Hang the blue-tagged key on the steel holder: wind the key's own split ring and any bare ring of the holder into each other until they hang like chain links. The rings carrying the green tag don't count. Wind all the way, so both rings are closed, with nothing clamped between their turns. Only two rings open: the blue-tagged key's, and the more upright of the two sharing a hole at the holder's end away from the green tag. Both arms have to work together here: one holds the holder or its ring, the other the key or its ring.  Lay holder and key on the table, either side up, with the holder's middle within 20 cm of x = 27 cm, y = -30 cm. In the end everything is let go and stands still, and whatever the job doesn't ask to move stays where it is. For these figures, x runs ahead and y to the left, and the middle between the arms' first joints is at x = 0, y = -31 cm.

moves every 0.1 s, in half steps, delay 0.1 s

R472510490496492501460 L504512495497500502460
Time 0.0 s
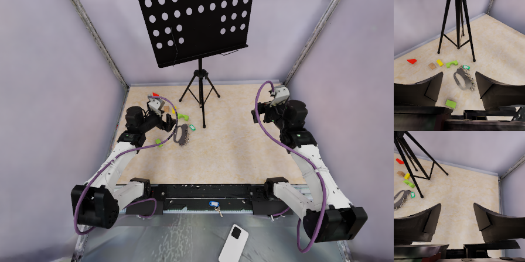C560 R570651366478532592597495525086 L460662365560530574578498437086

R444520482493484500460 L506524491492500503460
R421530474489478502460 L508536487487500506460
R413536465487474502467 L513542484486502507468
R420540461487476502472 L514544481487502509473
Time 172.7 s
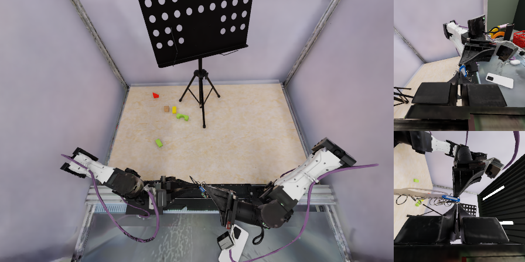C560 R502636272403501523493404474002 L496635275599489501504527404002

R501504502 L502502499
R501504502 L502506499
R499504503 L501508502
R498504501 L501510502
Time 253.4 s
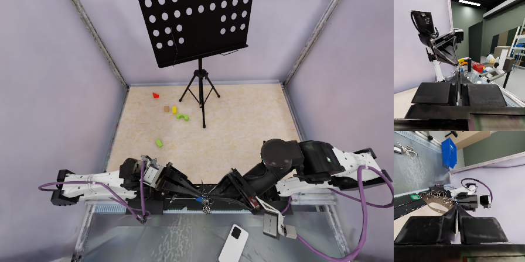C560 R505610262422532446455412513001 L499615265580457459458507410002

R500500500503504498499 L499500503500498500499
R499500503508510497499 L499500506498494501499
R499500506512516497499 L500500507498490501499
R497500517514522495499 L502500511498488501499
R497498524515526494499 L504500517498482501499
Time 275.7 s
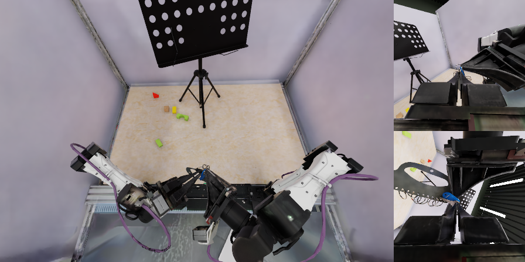C560 R501614280426516565461411477007 L498614281579458545556518419002

R496502498 L497496502
R495502496 L498496504
R495502496 L498496504
R495502496 L498498504
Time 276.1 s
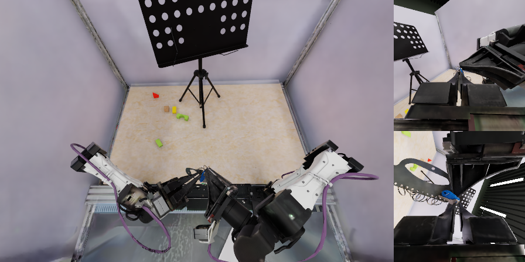C560 R502613281426516565461411477009 L499614281579457545556518419002

R495502496 L498498504
R495502496 L498498504
R497502495 L498498504
R498500494
R499500491
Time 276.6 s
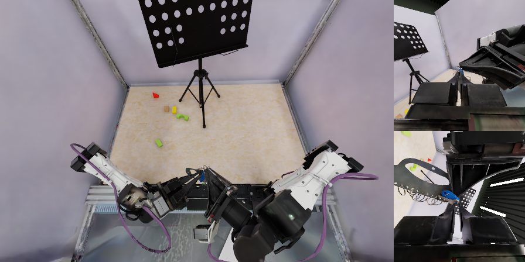C560 R502613281426516565461411477009 L499614281579457545556518419002

R500498490
R505496487
R508494483
R511492480
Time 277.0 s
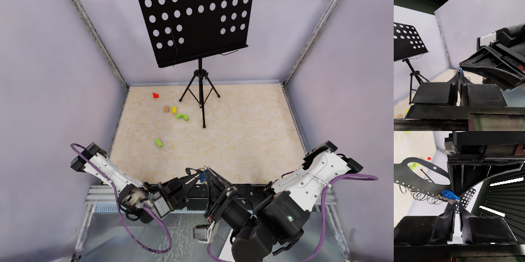C560 R502614280427516567460411477009 L499615280579458544555519419002

R516490481 L497498502
R518490480 L498498504
R518488480 L496498508
R517488486 L492498510
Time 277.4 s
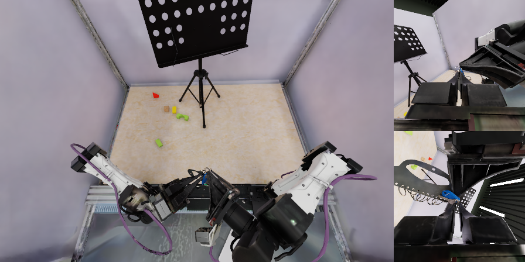C560 R503614278427517566459412477009 L500615279580457541553521418002

R517488486 L492498513494494499499
R520486486 L490498514494494499499
R518486488 L490498514494496499499
R515486490 L492498513494496499499
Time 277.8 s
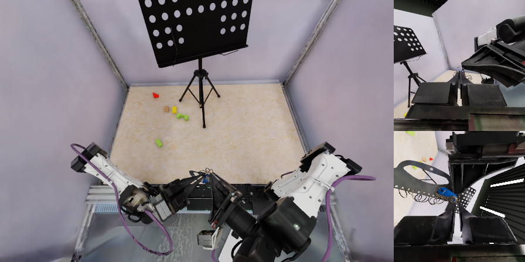C560 R505614277427517566459412477009 L500615279580457541553521418002

R511488495 L491498511494496499499
R509486496 L492500510
R508484494 L496500508
R508484494 L498498504
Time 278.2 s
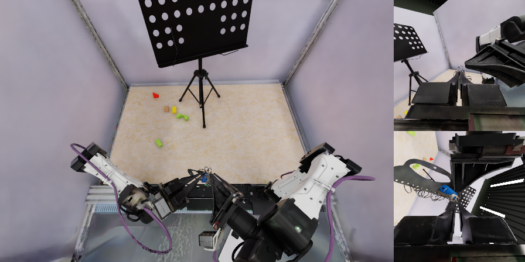C560 R505614277427517566459412477009 L499615280580458544555519419002

R507486495
R505490497
R502496499
hold
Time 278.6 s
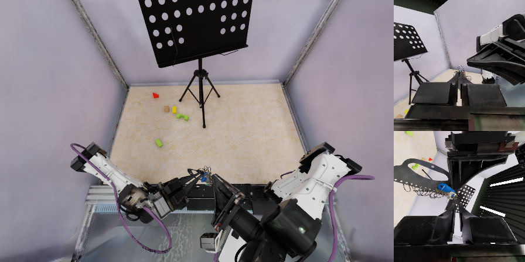C560 R506612276426516565460411477009 L499615280579458544555519419002

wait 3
R505500489497492502500
R508500480492486503500
R511500470491480504500 L501498502497502502499
R514502471488478503500 L502498506493504507499
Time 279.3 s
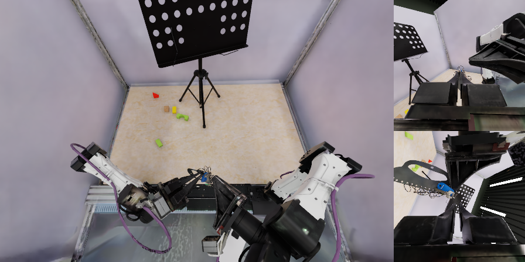C560 R507611274424516563463410477009 L499615280579458544555519419002

R513506469488476501500 L503498515487506513499
R511512466489474498500 L504500524486506519499
R508518463489472495500 L511510534485506525499
R507520461489472495500 L519524535485508532499
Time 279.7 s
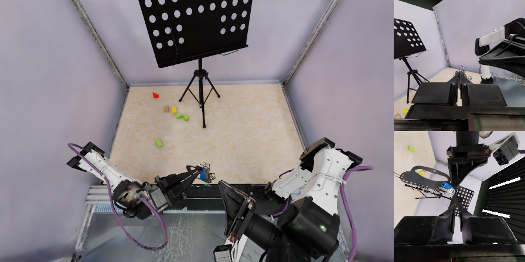C560 R510609270417515553470407480009 L497610285581463546553513416002

R506520462489472495500 L528538534487512538499
R507520461488472496500 L533544533486518539499
R508520463488470496500 L534552535485522542499
R509518460489470495500 L533558538481524542499
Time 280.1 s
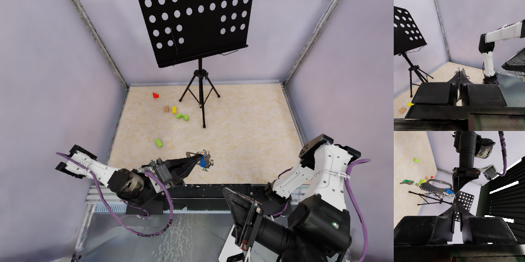C560 R513609265411517542474405482009 L499610295584477549553513416002

R504520471494476495500 L534562540476526543499
R497518478497484495500 L534564540473528542499
R493522483500488493500 L535564541472528541499
R491520484502490492500 L538570542472528544499
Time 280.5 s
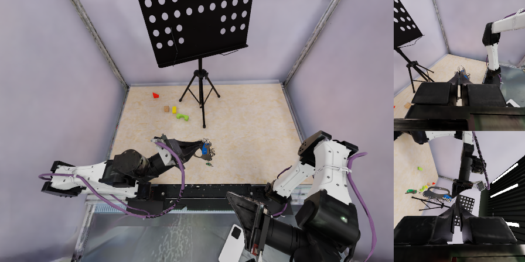C560 R514608263408517536476404484009 L501614307588495547548512413002

R491520484502492492500 L535570541471528542499
R493520486503492493500 L531562542472526536499
R492518488503492493500 L529558543472524534499
R493514490502494496500 L525548544474522530499
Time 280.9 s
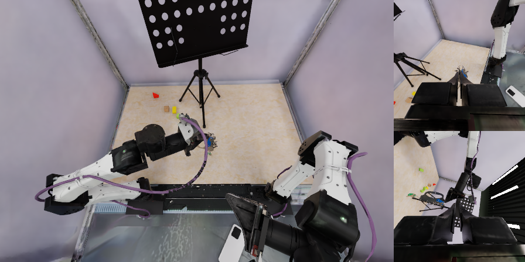C560 R514610262408519534474405483009 L505624317589520541540510409002

R497504495 L524544546479520529499
L524546549480518528499
R501496504 L518548548484516530499
R502498506 L516544545488516528499
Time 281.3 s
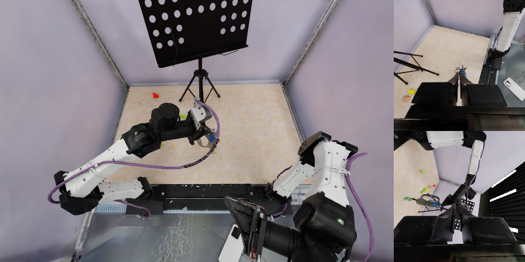C560 R513611261407520531473405482009 L508631327587538533534502406002

R501500504 L510530529495512521499
L507526524495512518499
L505522518497510517499
L505518525497508514499
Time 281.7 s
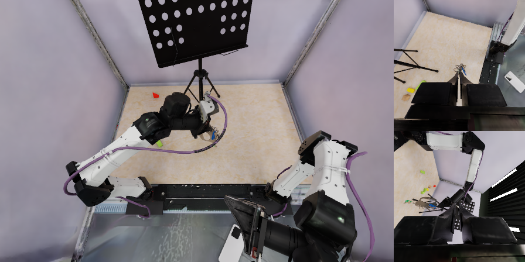C560 R513611261407520531474405483009 L510636332583551525530499405002

L505516521499506513499
L502518518499506513499
L503514515501506512499
L502512518500506510499
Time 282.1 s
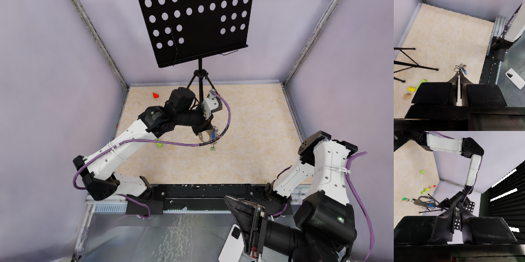C560 R513611261407520531474405483009 L511639335580556523529498404002

L504514519500506510499
L503512515501504509499
L503512512500504510499
L502510511497506514499
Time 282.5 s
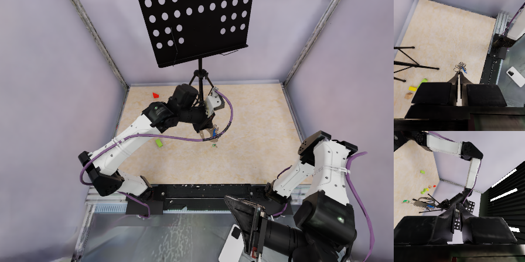C560 R513611261407520531474405483009 L511640337578559521528497404002

L502506511500504510499
L501508509501504509499
L495512503502504506499
L496508505
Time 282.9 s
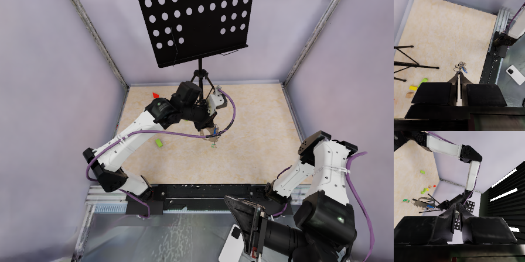C560 R513611261407520531474405483009 L512640337576563519527497404002

L499506506
L500504507
L500504507
L502502506
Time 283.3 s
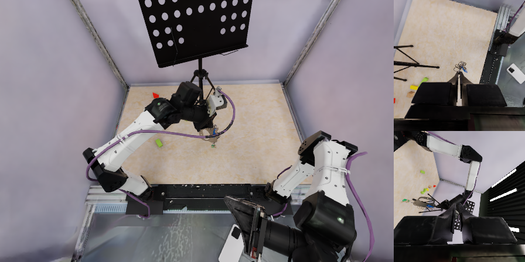C560 R513611261407520531474405482009 L512641338575564519526498403002

L502502503
hold
hold
hold
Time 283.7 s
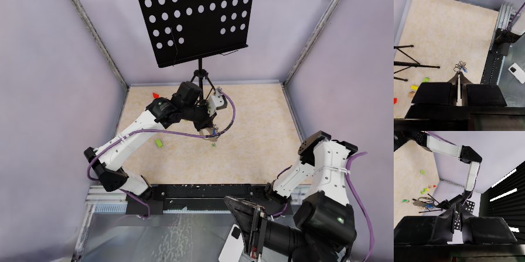C560 R513611261407520531474405482009 L512642338575564519526498403002

L502496499
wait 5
L505498514500500500499
L509498528499498503499
L513502540499498506499
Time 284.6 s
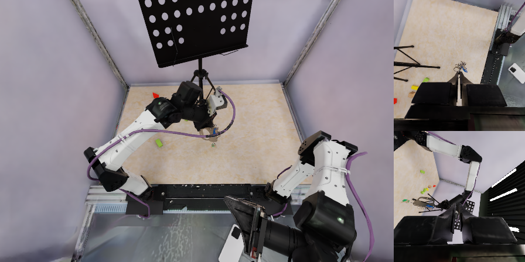C560 R513611261407520531474405482009 L512641339575563519525499403002

L509516545497500509499
L504532541495500513499
L502538538493500515499
L501546533493502515499
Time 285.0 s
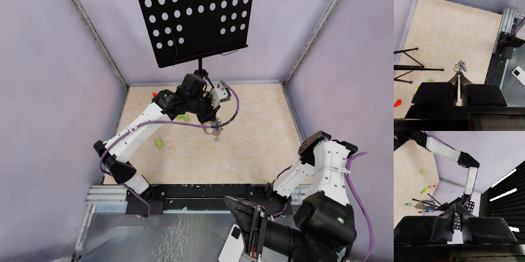C560 R513611261407520531474405482009 L515641347573565520527499404002

L502552528493502515499
L498562518493502515499
L498566511493502515499
L495568503495500513499
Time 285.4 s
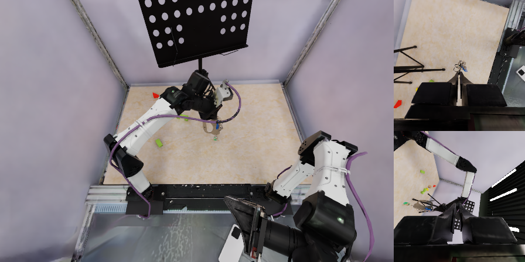C560 R513611261407520531474405482009 L517647351570569518526498403002

L493578497496500515499
L492590488496500515499
L490590485496498515499
L492582481500498514499
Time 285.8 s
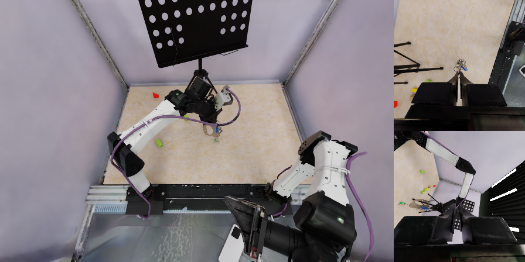C560 R513611261407520531474405482009 L516658351567573515526496404002

L495574475502498513499
L496562466503500512499
L494554463504498509499
L491538455504498509499
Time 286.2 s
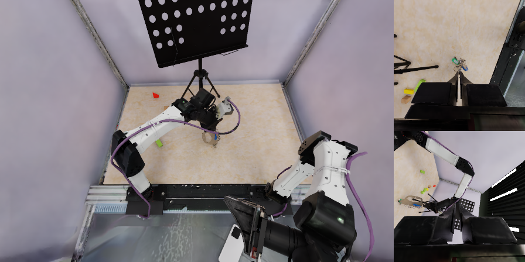C560 R513611261407520531474405482009 L516668347562577512525495403002

L487526449506496508499
L486520437502496511499
L481520430500494510499
L479524430498492511499
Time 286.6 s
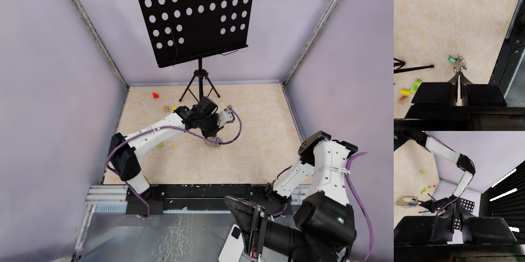C560 R513611261407520531474405482009 L517672339560579512523498403002

L474528430498492511499
L475534435499492513499
L474536438498492511499
L476542444500490510499
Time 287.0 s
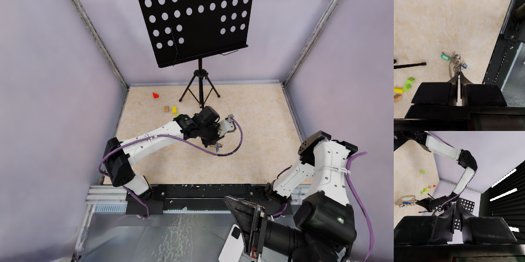C560 R513611261407520531474405482009 L516674330558581511522498403002

L477544448500490510499
L477544453500490510499
L481542458501492509499
L481534472502492506499
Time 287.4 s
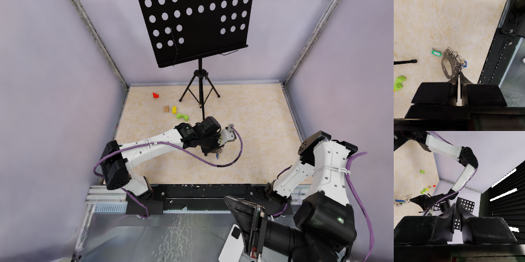C560 R513611261407520531474405482009 L515680322555583511523497403002

L480532475502492506499
L483528478502492506499
L481528476502492506499
L483524478502494506499
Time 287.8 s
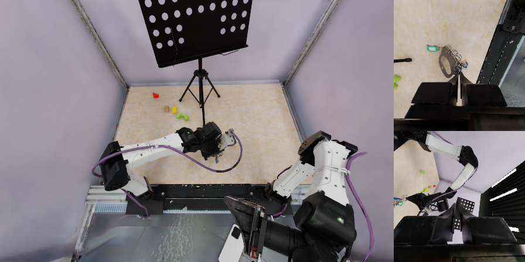C560 R513611261407520531474405482009 L514683320554584511523498403002

L479524480502494506499
L480522482502494506499
L479524480502494506499
L480526478502494506499
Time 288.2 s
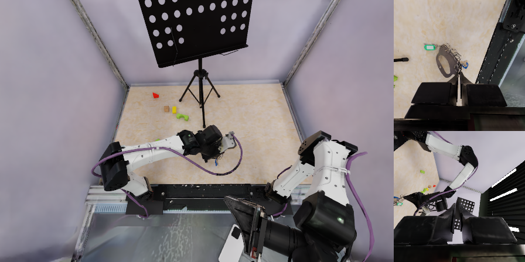C560 R513611261407520531474405482009 L514685318553584511524498403002

L479524480502494506499
L480520485502494506499
L480514489501494504499
L480512492501494504499
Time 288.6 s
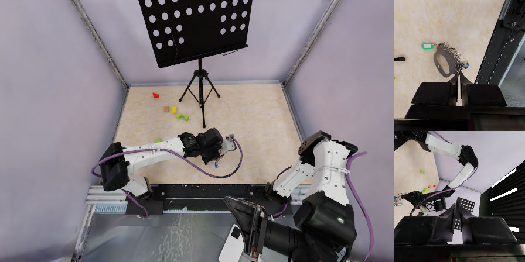C560 R513611261407520531474405482009 L514686317552584511524498403002

L480512492501494504499
L480512492501494504499
L483510492501496504499
L488506493
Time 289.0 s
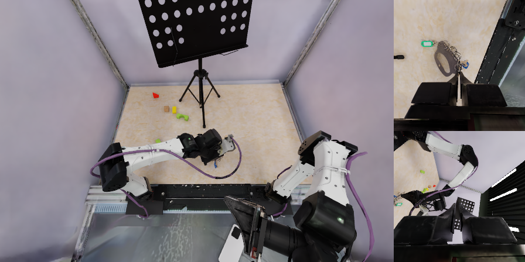C560 R513611261407520531474405482009 L513687316551585512526498403002

L495502496
L496502498
hold
hold
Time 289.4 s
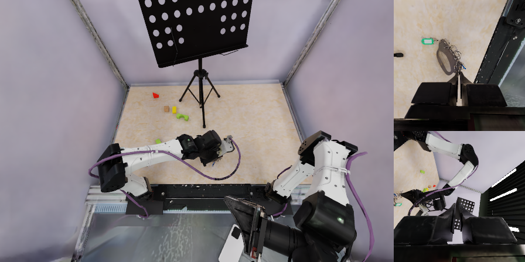C560 R513611261407520532474405482009 L512687316551585513526499404002

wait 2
L497508495
L494516492
L489524488499500503499
L492524488
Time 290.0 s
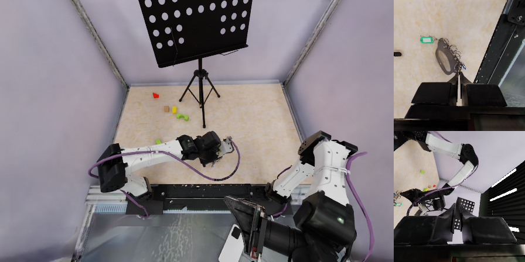C560 R513611261407520532474405482009 L510690314549586512526498403002

L493520493
L492518498502498499499
L489518505
L487518509502500499499
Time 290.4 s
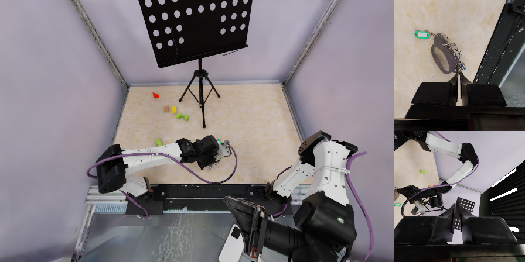C560 R513611261407520532474405482009 L508693312548587511526498403002

L480522514501500502499
L475524520
L471528525
L468532527499500506499
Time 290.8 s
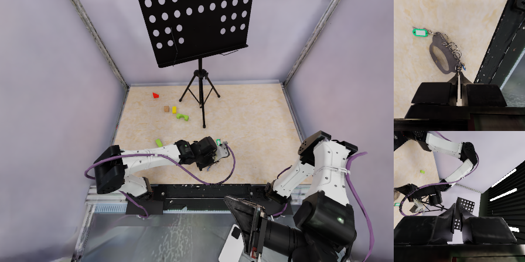C560 R513611261407520532474405482009 L506696313549586513526499404002

L467534523497500507499
L469536519497502507499
L469540514495502506499
L467542513493504507499
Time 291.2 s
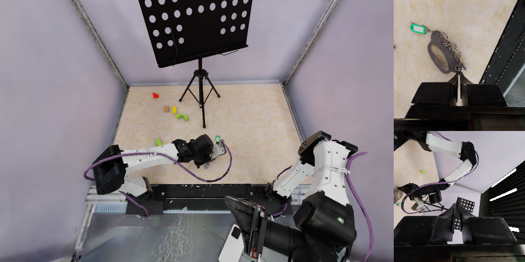C560 R513611261407520532474405482009 L504698317549586515528501404002

L470538506494504509499
L473536504492504510499
L475538503493504507499
L473540504491502508499
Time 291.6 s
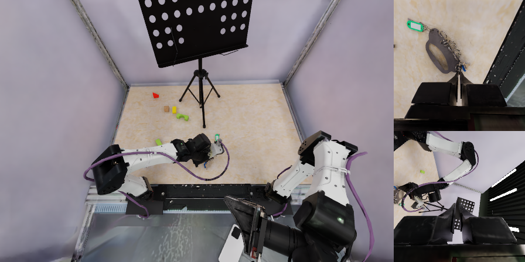C560 R513611261407520532474405482009 L502700319549586515527501404002

L475538503491502508499
L476536500491502508499
L476538500491502508499
L474542501491502508499
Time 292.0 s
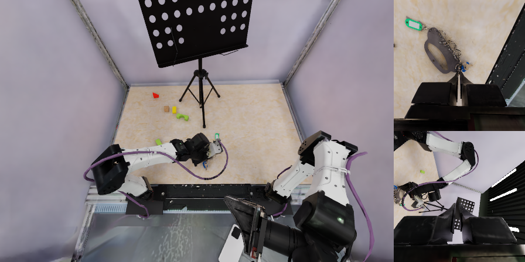C560 R513611261407520532474405482009 L501701320550585515526502404002

L476538500490500510499
L478534496491500511499
L479532495491500511499
L480532492491500511499
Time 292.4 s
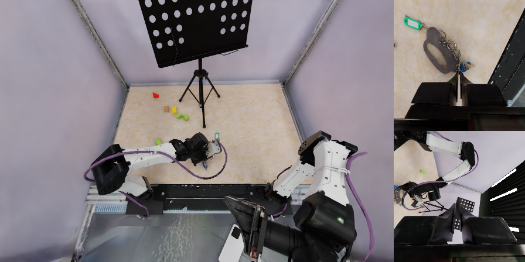C560 R513611261407520532474405482009 L501702321551585515526502404002

L480532492491502511499
L480532492491502511499
L481532494491500511499
L481526494491500508499
L485518493493500507499
L487510492493500505499
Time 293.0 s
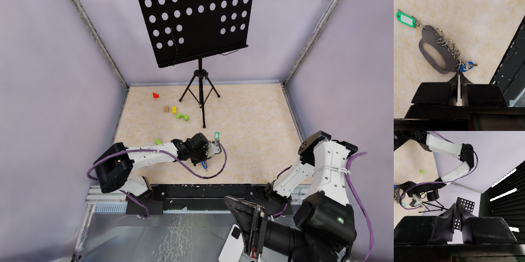C560 R513611261407520532474405482009 L499705321548586514526501403002

L492506491495500503499
L492506491495500503499
L492504491
L493504493
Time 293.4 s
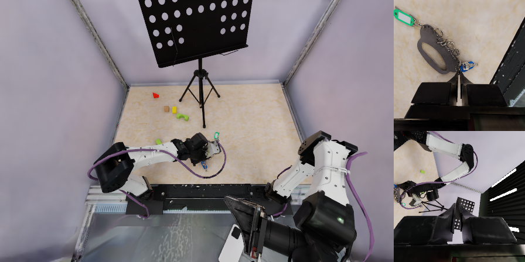C560 R513611261407520532474405482009 L499706321548587513526500403002

L495502493
L497502495
hold
hold
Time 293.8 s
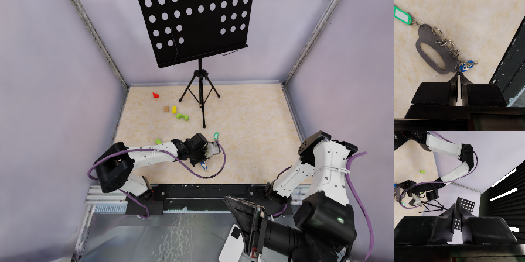C560 R513611261407520532474405482009 L498706320547588512526499403002

hold
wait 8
L504498502500500500514
L504498502500500500510
L505496504502500499508
